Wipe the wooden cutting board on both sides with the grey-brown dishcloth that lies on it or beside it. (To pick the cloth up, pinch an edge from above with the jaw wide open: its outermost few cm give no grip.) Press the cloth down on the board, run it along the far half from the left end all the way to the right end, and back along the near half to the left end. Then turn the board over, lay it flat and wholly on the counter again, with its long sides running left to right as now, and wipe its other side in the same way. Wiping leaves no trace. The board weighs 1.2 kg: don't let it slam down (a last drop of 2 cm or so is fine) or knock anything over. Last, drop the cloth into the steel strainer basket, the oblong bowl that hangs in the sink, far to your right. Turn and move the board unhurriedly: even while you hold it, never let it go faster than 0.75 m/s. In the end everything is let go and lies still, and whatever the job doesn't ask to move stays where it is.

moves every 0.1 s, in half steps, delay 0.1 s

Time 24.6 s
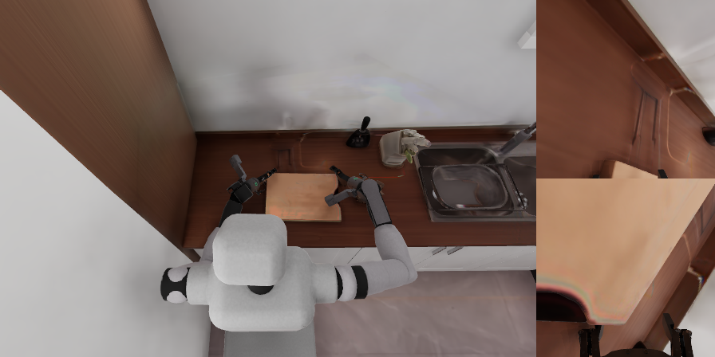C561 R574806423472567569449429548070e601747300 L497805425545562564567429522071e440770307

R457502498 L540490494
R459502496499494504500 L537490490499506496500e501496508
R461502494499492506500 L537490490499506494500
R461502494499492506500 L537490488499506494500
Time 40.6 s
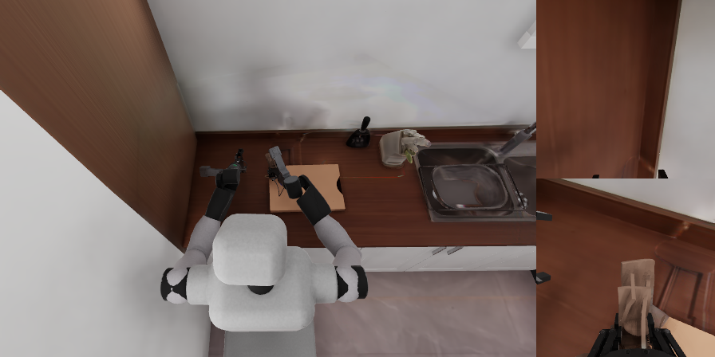C561 R498799429470564571592500539027e565764316 L465789437515564575493425566071e429765316

R500522500
R501516496
R501510494
R501510494
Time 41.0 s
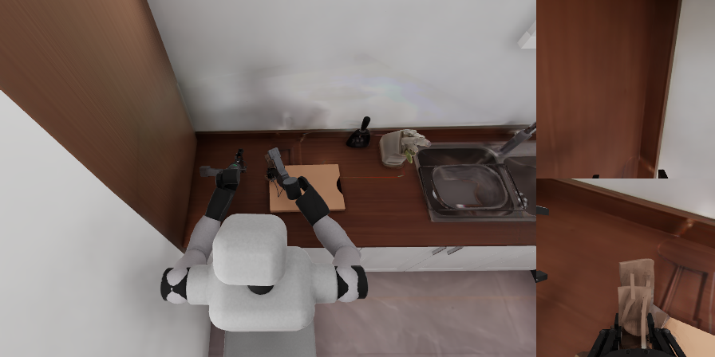C561 R498801430470563572592499539027e564764316 L465789437515564575493425566071e429765316

R499510494
R499510494
R501510494
R501508494
R529508493496506501490
R562508495496512501490
R582510496498514498490
R585510497498516498490
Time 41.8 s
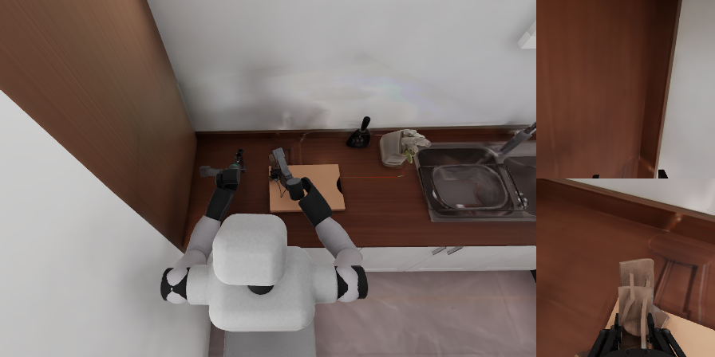C561 R508801429474564573594501533027e567765313 L465789437515564575493425566071e429765316

R584510495498516498490
R582510496498514498490
R584510495498514498490
R586508495498516498490e514506472
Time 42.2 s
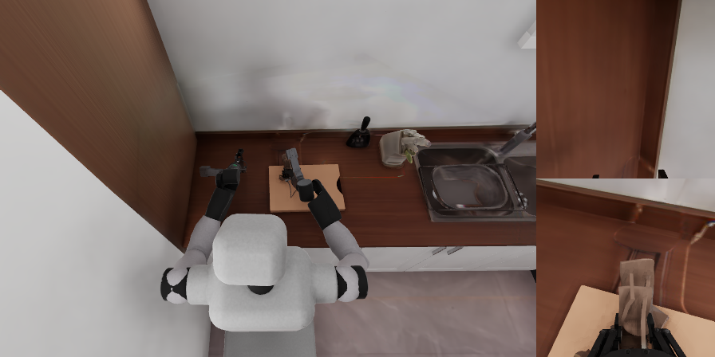C561 R521801429480564574597501525027e571765309 L465789437515564575493425566071e429765316

R584508495497516496490e510506472
R580508494498516498490
R582508494498516498490
R584508493498514498490
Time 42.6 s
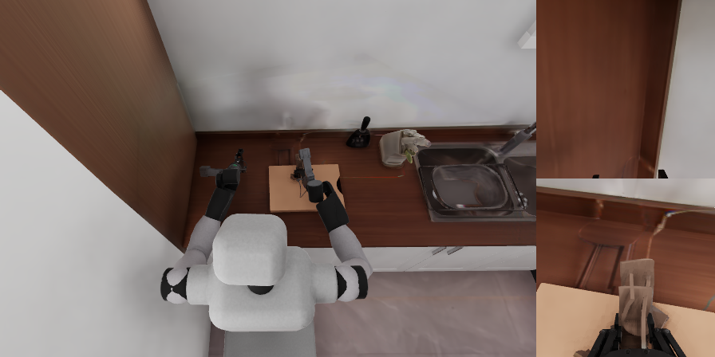C561 R538801429489564576599501513027e574766304 L465789437515564575493425566071e429765316

R582508496498514498490
R584508495498516498490
R582506494498516498490
R584508493498516498490
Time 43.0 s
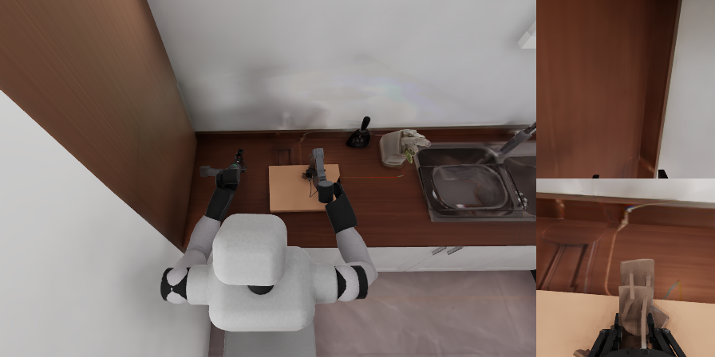C561 R551801429496564576600501505027e577765302 L465789437515564575493425566071e429765316

R584508495498514498490
R582508496498514498490
R580506482498516498490e504504475
R578508468498516500490e501508465
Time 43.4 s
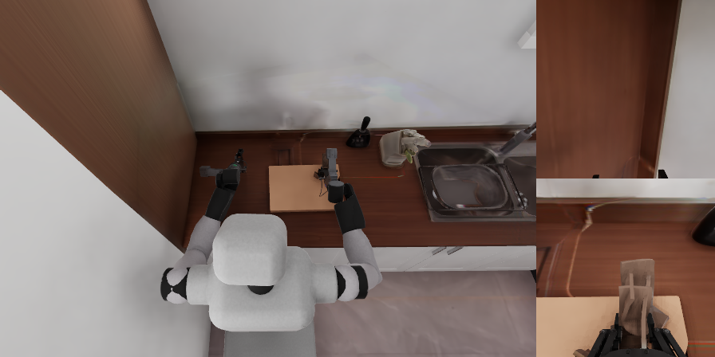C561 R568801427504564576600500494027e580765297 L465789437515564575493425566071e429765316

R562508466498514500490
R535510448498508500490
R515508429498506498490
R506510420
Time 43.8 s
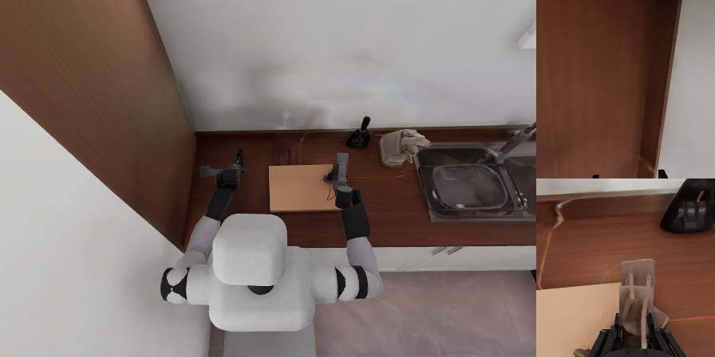C561 R574801419509564576599500488027e580766289 L465789437515564575493425566071e429765316

R502510419496502501490
R502510419496504501490
R502508419
R472508435498496500490
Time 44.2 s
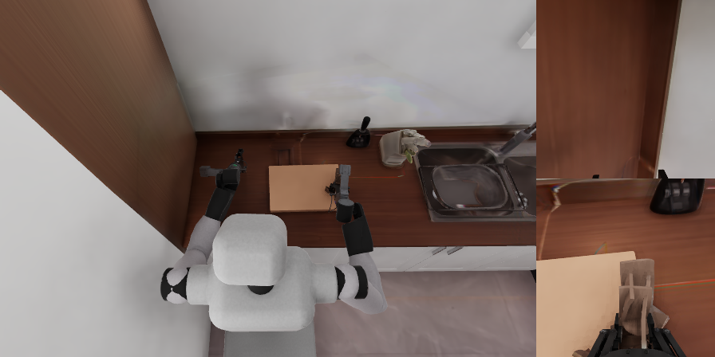C561 R574801403510565576599500486027e581766276 L465789437515564575493425566071e429765316

R446508452498488500490
R440506465498486500490
R432508478496484501490e488504488
R426510489498482500490e486508500
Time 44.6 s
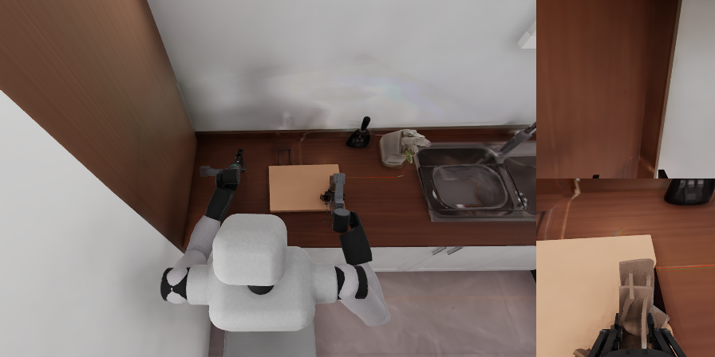C561 R563801398504564576600499495027e580766270 L465789437515564575493425566071e429765316

R418508494498482502490
R418508494496482503490
R414508495496480503490
R416508495498480502490
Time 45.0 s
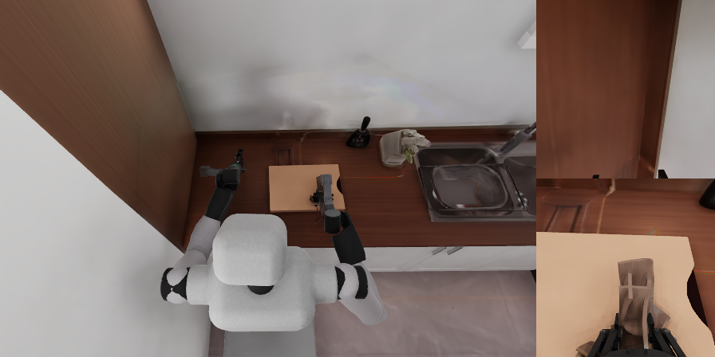C561 R548801398495564576600500507027e579767272 L465789437515564575493425566071e429765316

R418508494498480500490
R418508492496480501490
R420508494496482501490
R420506494498482500490
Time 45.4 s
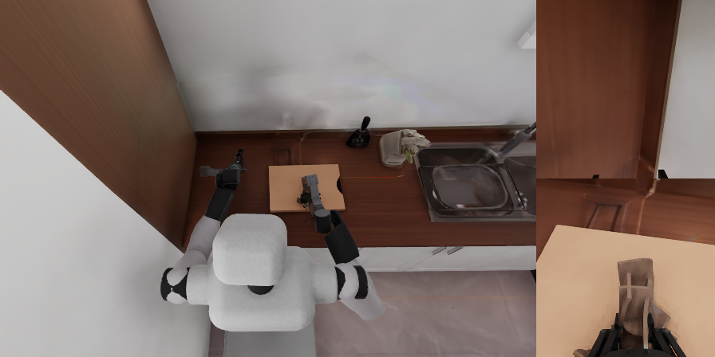C561 R533801398486565575598499519027e578768276 L465789437515564575493425566071e429765316

R418508494498480500490
R420506494496480501490
R422506496496482501490
R420506496498482500490
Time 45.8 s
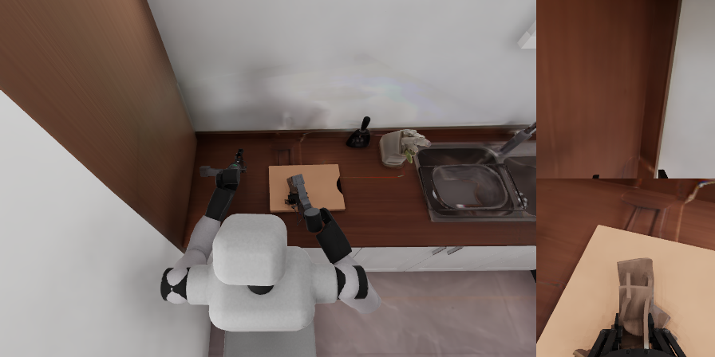C561 R519801397477565573595500530026e576769281 L465789437515564575493425566071e429765316

R422508496498482500490
R424508493498480500490
R424508493498480500490
R430506494498482500490
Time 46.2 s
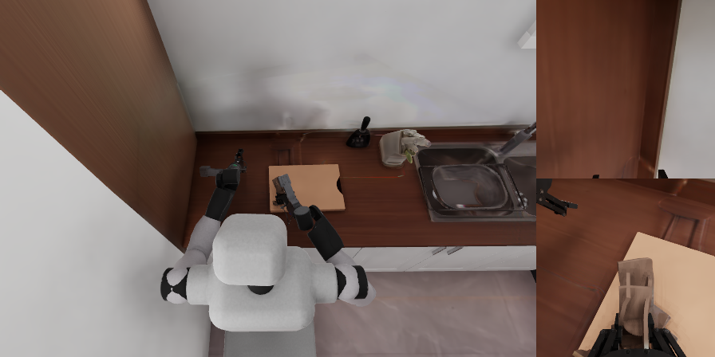C561 R505801397468564570591500542026e573770287 L465789437515564575493425566071e429765316

R453506495498488500490
R481484497
R495462497
R498444500
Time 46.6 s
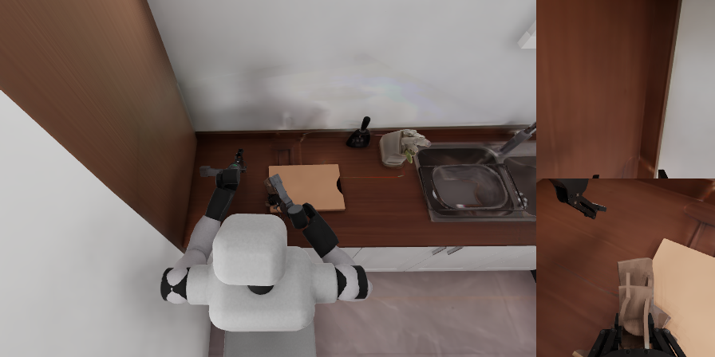C561 R499798396465566566588500547026e571770291 L465789437515564575493425566071e429765316

R499440506
R501460506
R501484506
hold
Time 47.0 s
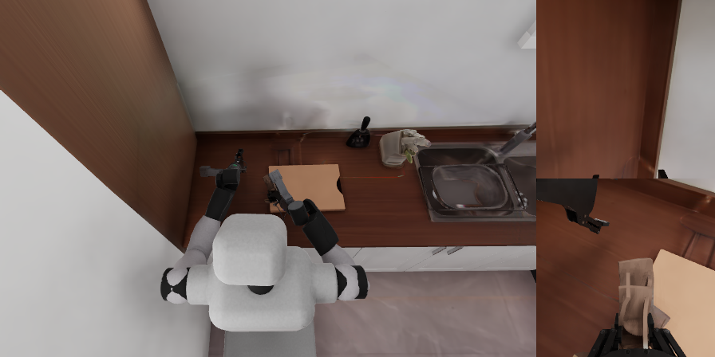C561 R499792396465566567588500547026e570771292 L465789437515564575493425566071e429765316

R500502502
R500500500
hold
hold
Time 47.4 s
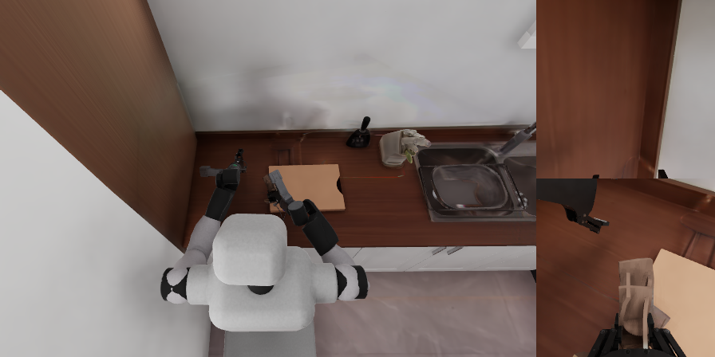C561 R498793396464566567589501546026e571770291 L465789437515564575493425566071e429765316

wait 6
R514470512515500508490
R530438522528500514490
R580438520526518508490
R614448517517534505490
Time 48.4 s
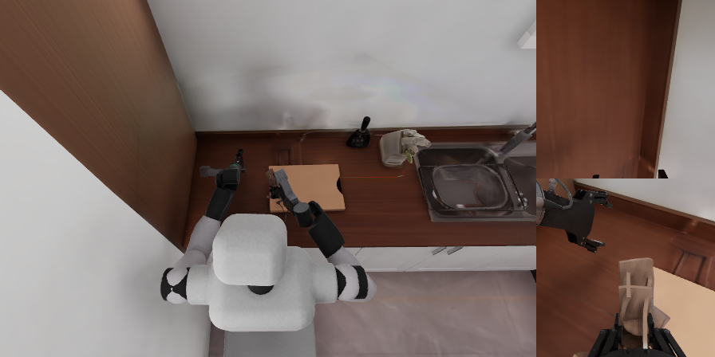C561 R505782400464552577590500543026e575769286 L465789437515564575493425566071e429765316

R633468510509542503490
R638482503502542502490
R639488499500544502490
R641488497500544502490e468508450
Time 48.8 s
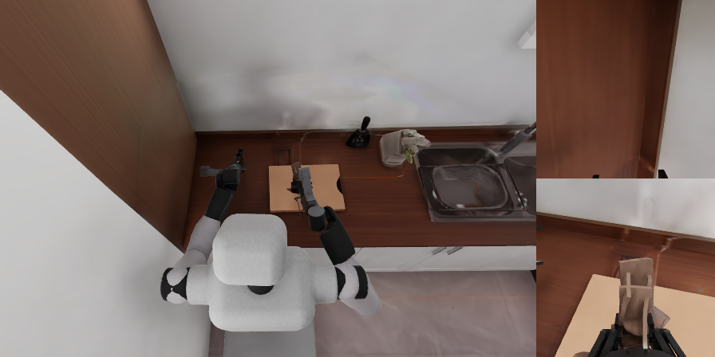C561 R537776402492548588600499510026e575769275 L465789437515564575493425566071e429765316

R638490491500540502490
R642490488502540502490
R641492483502534500490
R638492479502526500490
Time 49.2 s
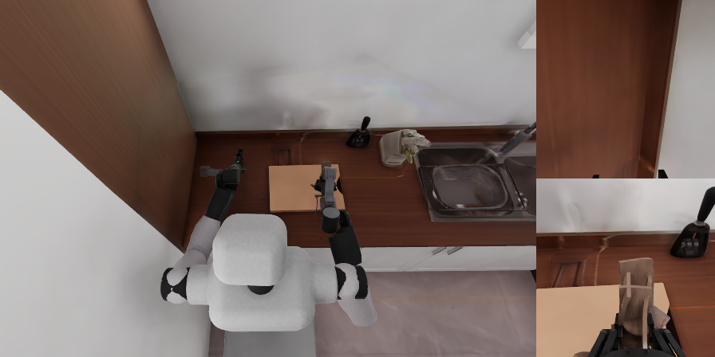C561 R565774400513546588599500485026e573768267 L465789437515564575493425566071e429765316

R642492474502524500490
R643492470502526498490e499492468
R641492468502526498490e494496475
R641494468502526500490
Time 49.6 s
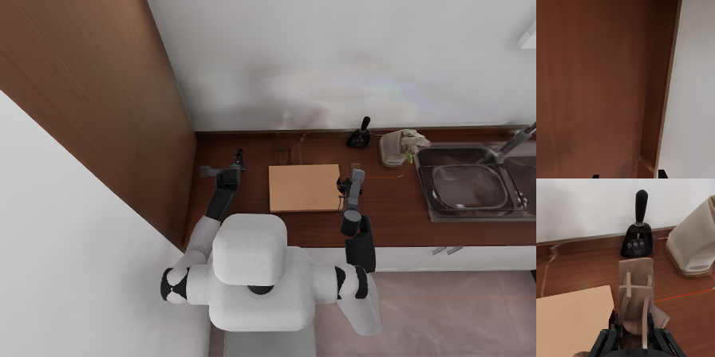C561 R589771395527544586596499470026e574767262 L465789437515564575493425566071e429765316

R643494468502526500490
R643494468500526500490
R641492468502526500490
R641490470502524500490
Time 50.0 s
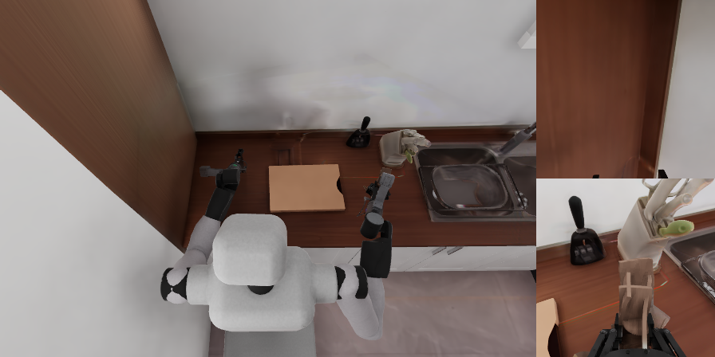C561 R621770388543543579588500452026e576766262 L465789437515564575493425566071e429765316

R642490474502524500490
R644488478502526498490e512506537
R642488488504524499490e516506550
R641486495504524501490
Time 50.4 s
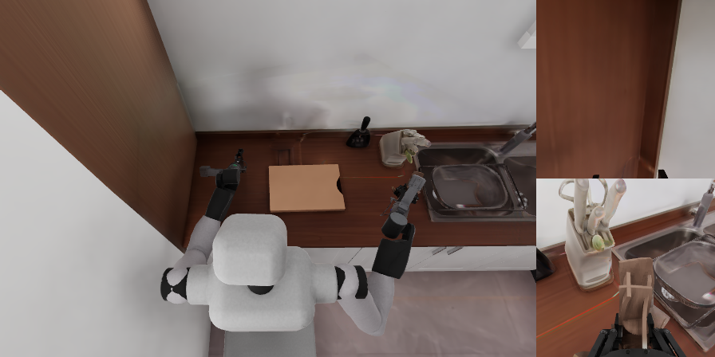C561 R649768384556541572579500438026e581764268 L465789437515564575493425566071e429765316

R644484502504520497490
R643482511504516497490
R642484519504514497490
R642480527504512497490
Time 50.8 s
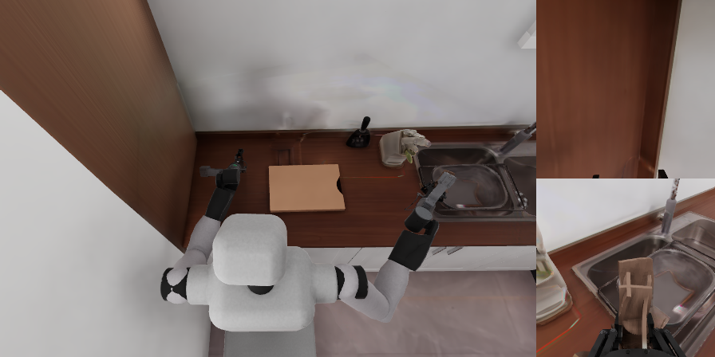C561 R674765386564539567572500431026e589760277 L465789437515564575493425566071e429765316

R640482531502512498490
R640480531504514497490e554444587
R637480534504512497490e549434594
R633482534504512497490
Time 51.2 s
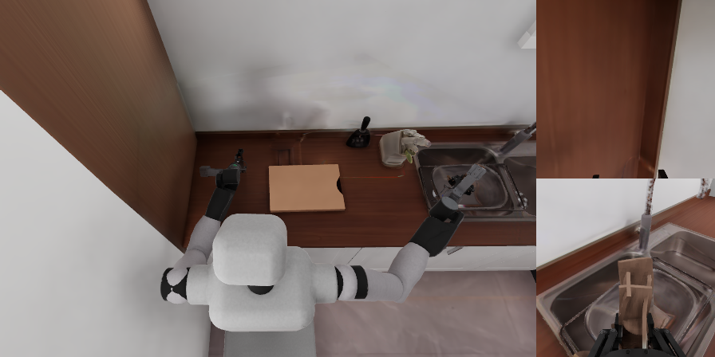C561 R701763393570536562567500426026e600749293 L465789437515564575493425566071e429765316

R611482526504512497490
R586484519502510500490
R544490511
R515490504
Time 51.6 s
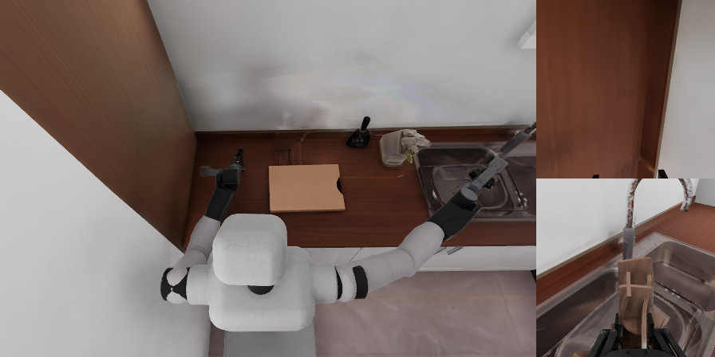C561 R719760396574534558562499422026e606736307 L465789437515564575493425566071e429765316

R500496502
hold
hold
R498502500500500502540
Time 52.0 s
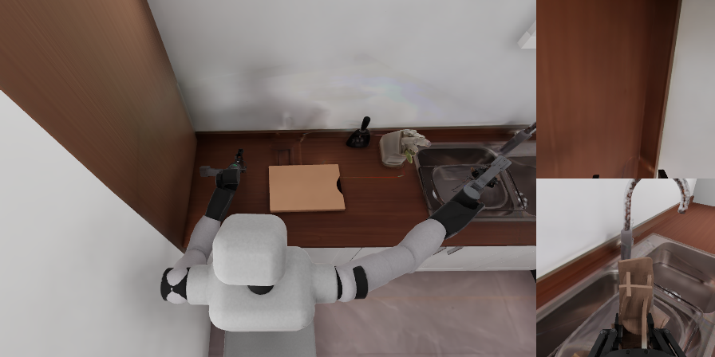C561 R719760397574534558562499421026e606735308 L465789437515564575493425566071e429765316

R498502500500500502540
R498500500502500500538
R500500500500500500519
R498502500500500500506
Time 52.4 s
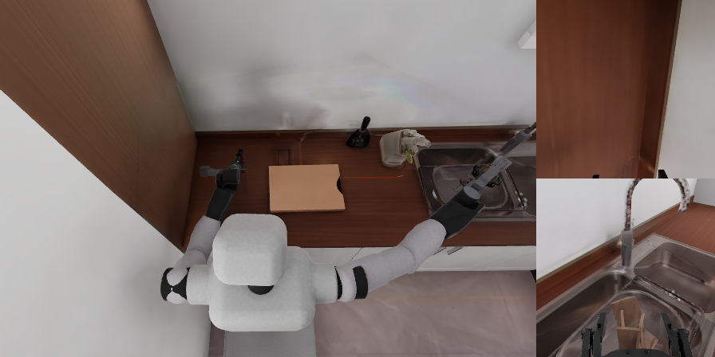C561 R718760397574534558562500422069e606735308 L465789437515564575493425566071e429765316

R498502498
hold
hold
R491496495
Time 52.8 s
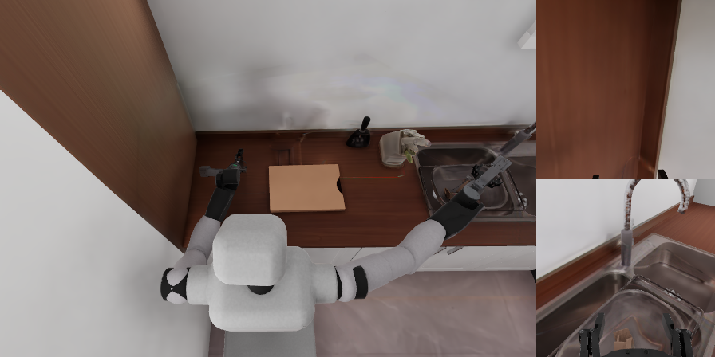C561 R718760396574534558562500422069e606736306 L465789437515564575493425566071e429765316

R484492488
R465484471
R447480458
R444478454
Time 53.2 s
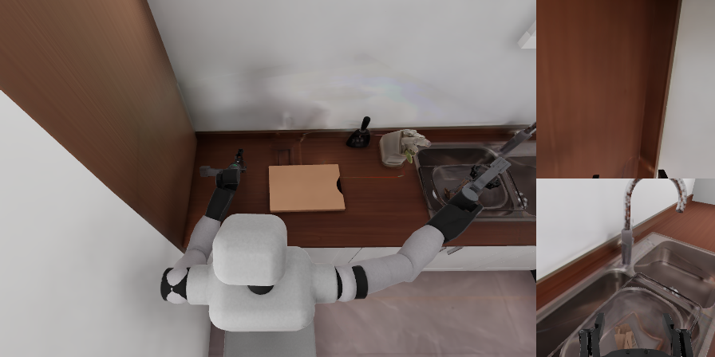C561 R712756392574534558562501421069e604742300 L465789437515564575493425566071e429765316

R449482457
R472490474
R491498491
hold
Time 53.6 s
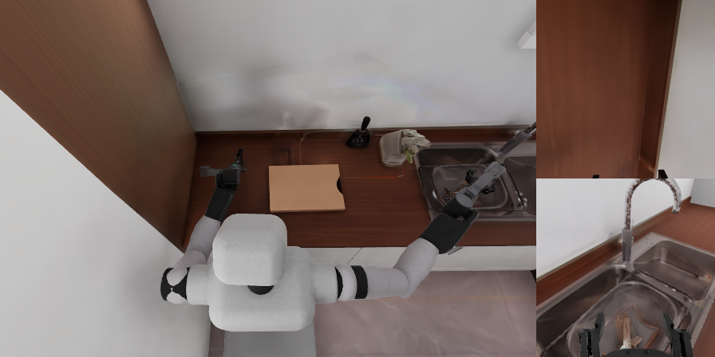C561 R706754387574534558562500422069e602748291 L465789437515564575493425566071e429765316

hold
hold
hold
hold
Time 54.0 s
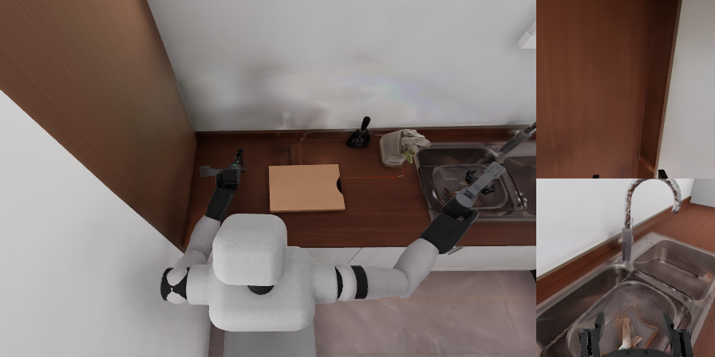C561 R706754387574534558562500422069e602748291 L465789437515564575493425566071e429765316

hold
hold
hold
hold
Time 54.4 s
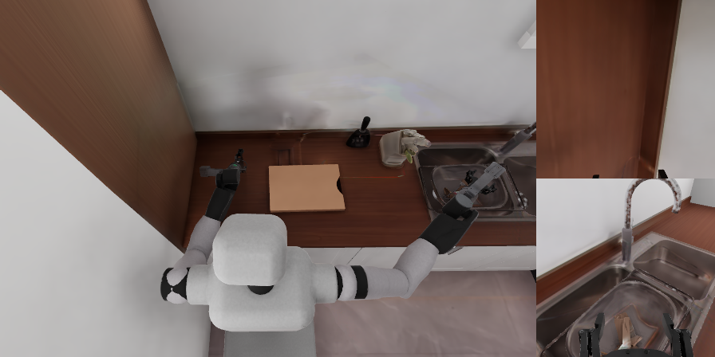C561 R706754387574534558562500422069e602748291 L465789437515564575493425566071e429765316

hold
hold
hold
hold
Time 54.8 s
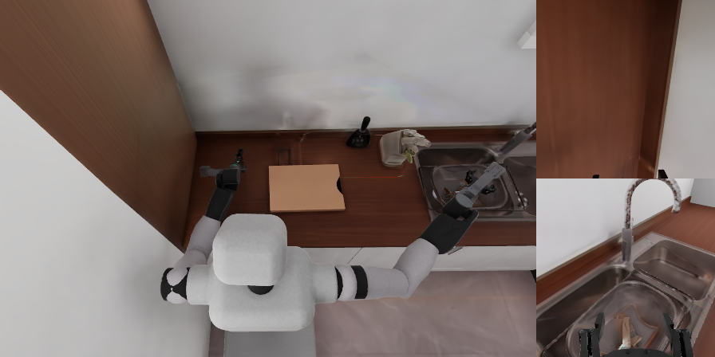C561 R706754387574534558562500422069e602748291 L465789437515564575493425566071e429765316

done
